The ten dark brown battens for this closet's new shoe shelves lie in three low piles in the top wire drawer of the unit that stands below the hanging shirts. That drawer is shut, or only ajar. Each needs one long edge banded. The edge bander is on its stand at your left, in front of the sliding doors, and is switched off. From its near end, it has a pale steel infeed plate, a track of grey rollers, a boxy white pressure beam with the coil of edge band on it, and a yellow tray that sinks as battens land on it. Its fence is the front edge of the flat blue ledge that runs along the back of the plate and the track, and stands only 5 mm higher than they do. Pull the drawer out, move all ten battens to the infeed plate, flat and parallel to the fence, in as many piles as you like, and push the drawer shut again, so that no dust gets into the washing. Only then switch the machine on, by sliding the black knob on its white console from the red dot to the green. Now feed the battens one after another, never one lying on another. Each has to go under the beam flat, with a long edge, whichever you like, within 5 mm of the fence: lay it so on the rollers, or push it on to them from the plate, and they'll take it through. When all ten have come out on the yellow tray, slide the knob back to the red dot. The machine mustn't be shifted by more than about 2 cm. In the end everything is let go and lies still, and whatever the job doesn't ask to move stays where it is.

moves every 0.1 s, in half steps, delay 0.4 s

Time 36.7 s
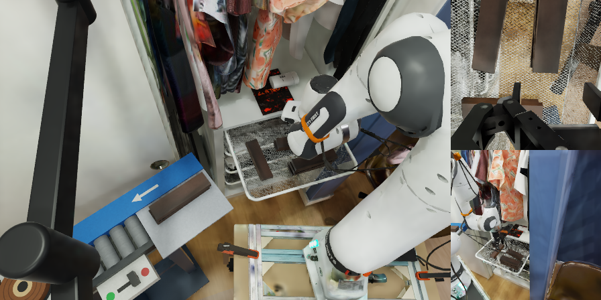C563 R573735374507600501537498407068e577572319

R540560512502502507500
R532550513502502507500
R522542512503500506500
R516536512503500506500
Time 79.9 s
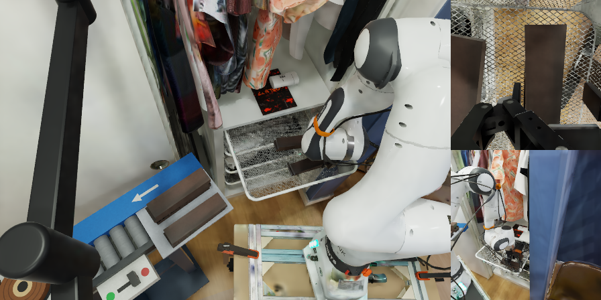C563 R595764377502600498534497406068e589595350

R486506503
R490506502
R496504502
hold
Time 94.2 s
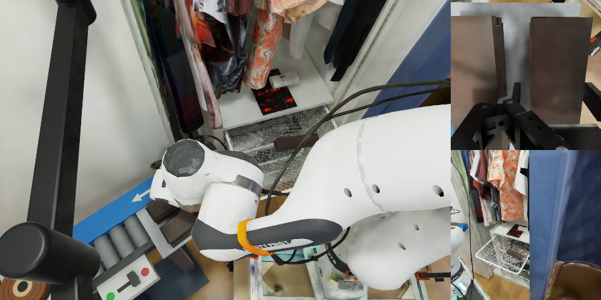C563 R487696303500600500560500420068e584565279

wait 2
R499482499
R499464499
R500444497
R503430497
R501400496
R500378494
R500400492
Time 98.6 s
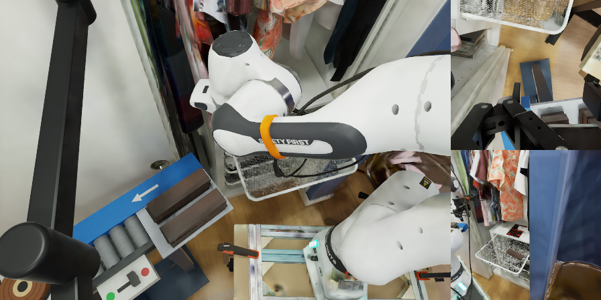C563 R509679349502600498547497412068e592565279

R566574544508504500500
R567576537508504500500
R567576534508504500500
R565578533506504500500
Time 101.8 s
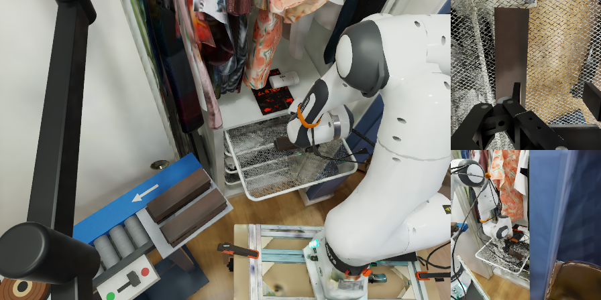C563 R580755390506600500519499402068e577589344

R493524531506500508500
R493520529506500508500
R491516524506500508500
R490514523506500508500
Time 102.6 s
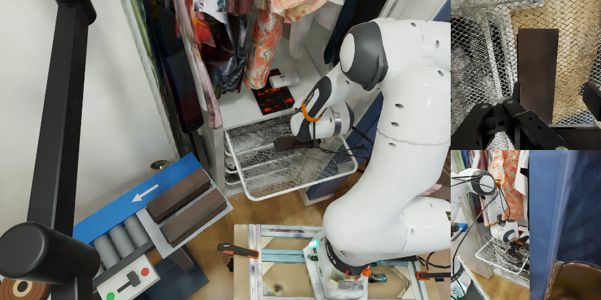C563 R585764399502600500516500401068e584598352

R485504511505500507500
R485502508506498505500
R483500506506498505500
R485498505506498505500
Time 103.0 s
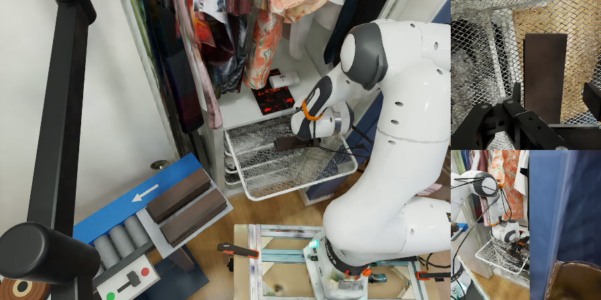C563 R585766401502600500515500401068e585600353

R486498503504498504500
R493498502
hold
hold
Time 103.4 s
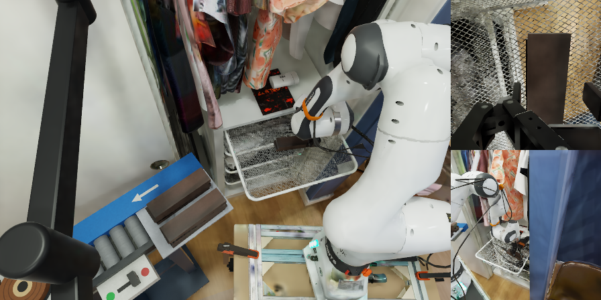C563 R585766401501600501515501401068e585601354

R500498494
R500498494
R500498494
hold
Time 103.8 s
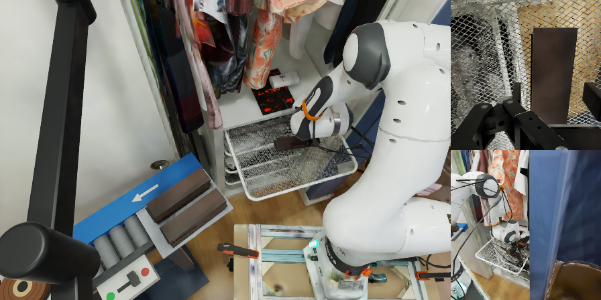C563 R583766402500600503516503401068e586601354

hold
hold
hold
R501512501
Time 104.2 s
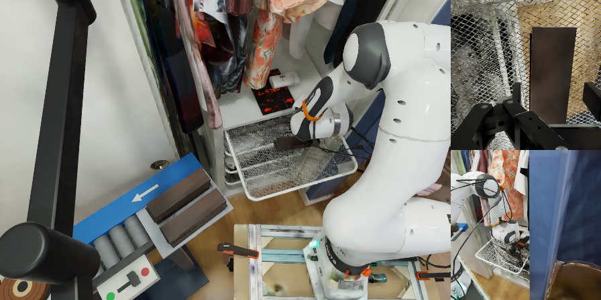C563 R583766402499600503516503401068e586601354

R501528501
R501544501
R503556503
R503564508
R506568514
R506552517
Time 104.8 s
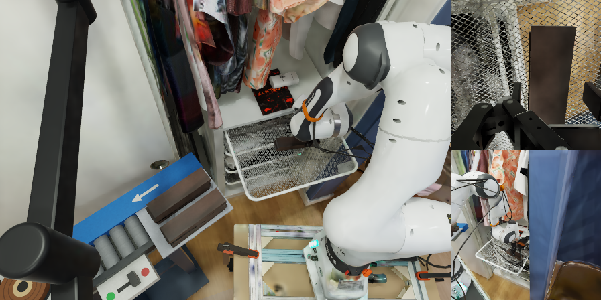C563 R583767401499600503517503401068e586602355

R508538518
R508524518
R508514515
R508510515
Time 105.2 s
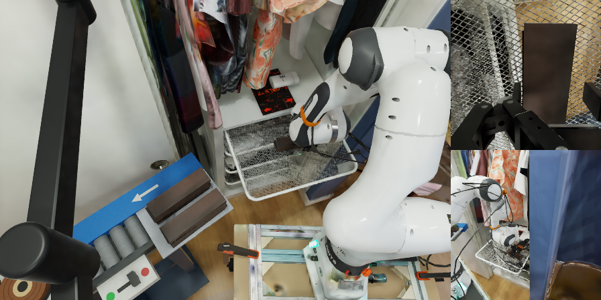C563 R583774400499600502517502401068e586607358

R508510512
R506510511501502499460
R503508506501502499460
R500506503500502500460
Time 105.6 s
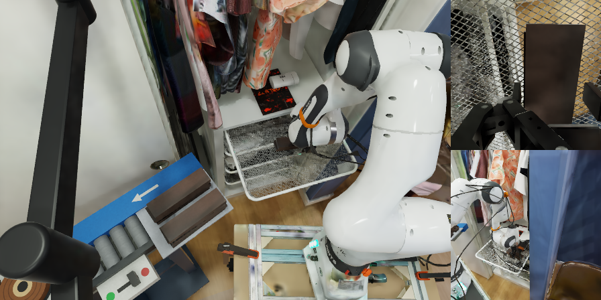C563 R583776401499600502517503401068e586610359

R499502501500502500460
R497502500500502500460
R499502499500502500460
R499502499500502500460
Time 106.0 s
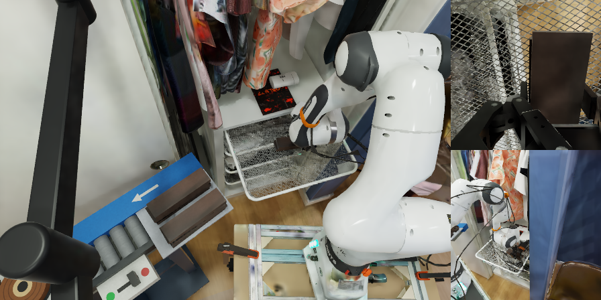C563 R584777402499600503517503401046e586611360

hold
hold
hold
hold
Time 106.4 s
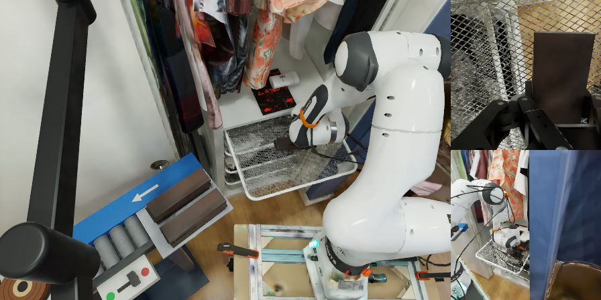C563 R584777402499600503516503401046e586611360

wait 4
R497486497
R497472497
R498450493
R499426486
R503398479
R506376470
R507362460
R508358450496498499490
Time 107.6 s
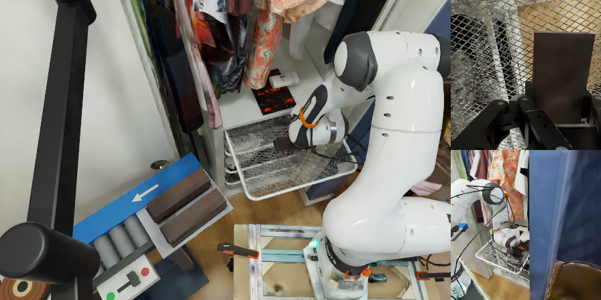C563 R584777402499600503515503401046e586610359

R506352437495498493490
R504350428495498490490
R499350415495496485490
R493350410496496480490
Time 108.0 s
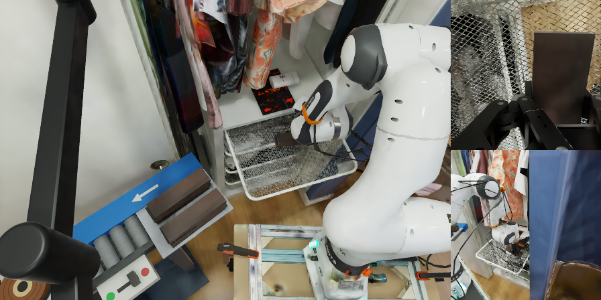C563 R583764401499600505516505401046e585599352

R491374418496496483490
R490400431497498489490
R496432448497500494490
R508456461
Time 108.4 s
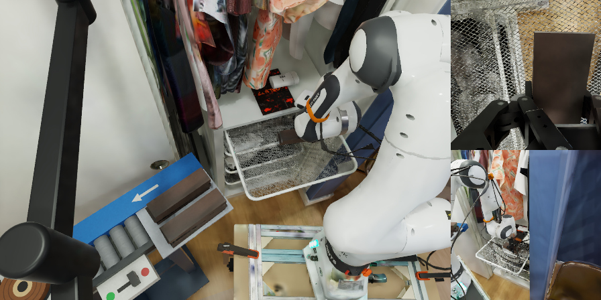C563 R584750396505600505518504402046e582587342

R513470471
R512476475
R509476478
R504476484
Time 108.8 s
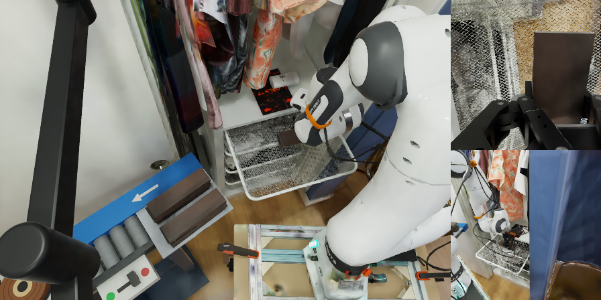C563 R581739390511599505520503402046e576578330

R501478490
R498484496
R500492500
hold
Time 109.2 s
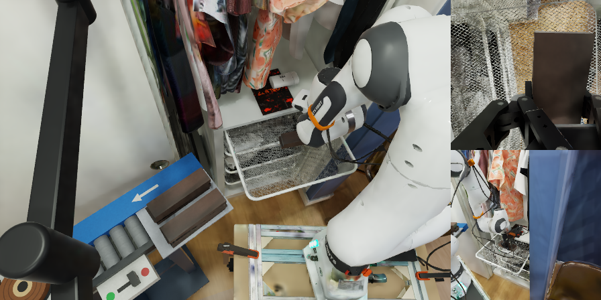C563 R583738387512599503519501402046e577576327

R503504503
R503506503
R503506503
R503506503
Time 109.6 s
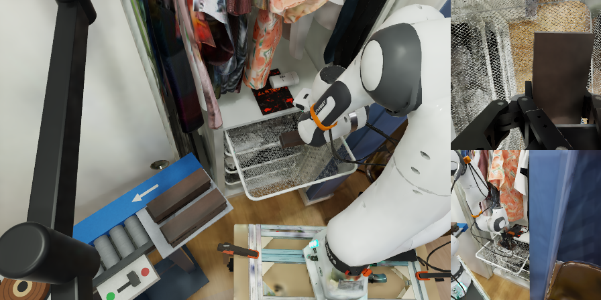C563 R582735386511599504518502402046e578575324

R503506503
R503506503
R503506503
R502504504
R500502506
R500502506
R500500508
R499500507
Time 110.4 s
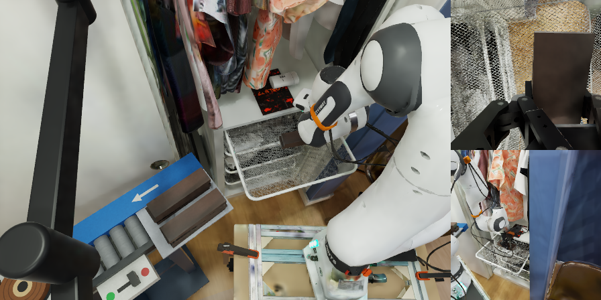C563 R582735385511599503519501402046e578575324

R500500506
hold
hold
hold
hold
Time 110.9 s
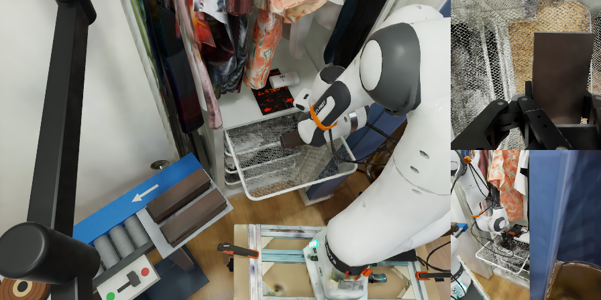C563 R583735386512599503519501402046e578575325

R477484492500498503490
R455466483500496503490
R422436469500492503490
R398410452499490504490
R380390436499490504490
R410408439499494504490
R412406433499496504490
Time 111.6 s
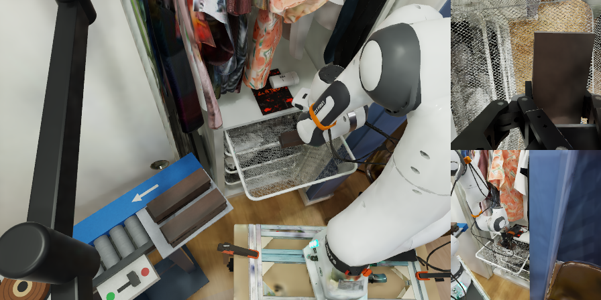C563 R580735387511599504521502402046e578574323

R411404429496496504490
R395396425496494504490
R382388421496494504490
R378386420497492506490
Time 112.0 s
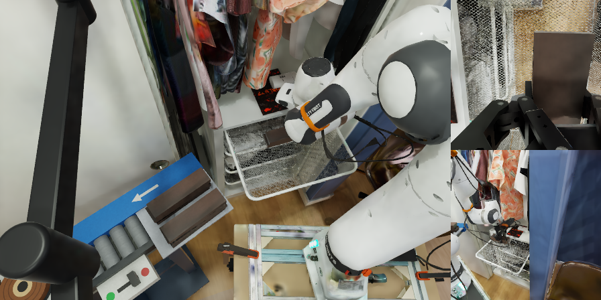C563 R564722382509599505530502405046e580568309

R381386420497492506490
R385388424497492506490
R387388428497494503490
R387390431497494503490
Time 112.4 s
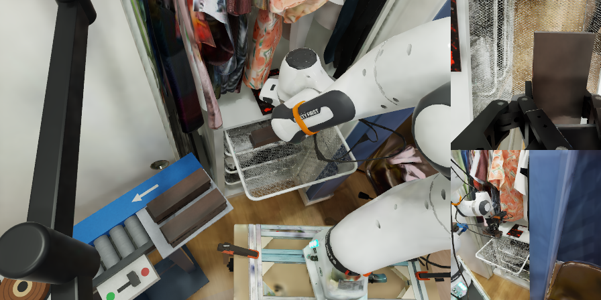C563 R550710376508600505535502406046e584566296

R395400436496494502490
R406412440494496503490
R417428443494498503490
R424440441496498502490
